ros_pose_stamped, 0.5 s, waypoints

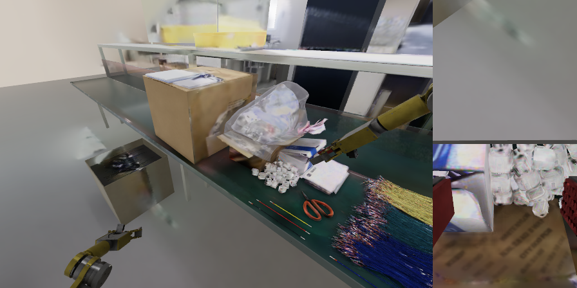R 581 -375 140, 42 38 -82, -66 75 1, 62. L 568 423 -274, 74 1 -67, 2 -100 1, 83. Base. Camera 52 -2 533, 85 0 -53, 0 -100 -1
right_pose: {position: {x: 0.5812, y: -0.3754, z: 0.1401}, orientation: {x: -0.338, y: 0.893, z: 0.108, w: 0.276}}
right_gripper: {position: 0.0621}
left_pose: {position: {x: 0.5685, y: 0.4232, z: -0.2741}, orientation: {x: 0.913, y: 0.012, z: 0.408, w: 0.002}}
left_gripper: {position: 0.0830}
base: {forward: 0.0000, left: 0.0000, turn_left: 0.000}

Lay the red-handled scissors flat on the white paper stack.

right_pose: {position: {x: 0.4977, y: -0.3535, z: 0.0773}, orientation: {x: -0.167, y: 0.981, z: 0.070, w: 0.074}}
right_gripper: {position: 0.0613}
